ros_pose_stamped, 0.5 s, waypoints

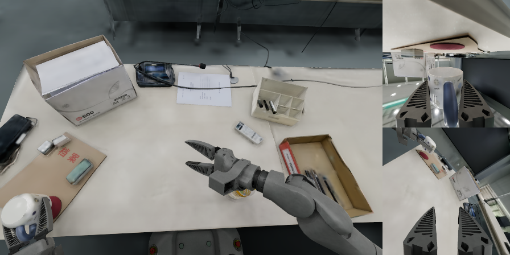R 530 32 180, 49 70 -52, 73 0 68, 74. L 383 583 116, 90 43 5, -43 90 -3, 105. Camera 365 63 760, 42 -7 -91, -6 -100 5
right_pose: {position: {x: 0.5300, y: 0.0321, z: 0.1804}, orientation: {x: -0.510, y: -0.707, z: -0.489, w: 0.009}}
right_gripper: {position: 0.0741}
left_pose: {position: {x: 0.3834, y: 0.5833, z: 0.1156}, orientation: {x: -0.162, y: 0.669, z: 0.149, w: 0.710}}
left_gripper: {position: 0.1053}

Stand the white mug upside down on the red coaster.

right_pose: {position: {x: 0.5300, y: 0.0322, z: 0.1806}, orientation: {x: -0.510, y: -0.707, z: -0.489, w: 0.009}}
right_gripper: {position: 0.0746}
left_pose: {position: {x: 0.3843, y: 0.5868, z: 0.1101}, orientation: {x: -0.149, y: 0.668, z: 0.163, w: 0.711}}
left_gripper: {position: 0.0777}
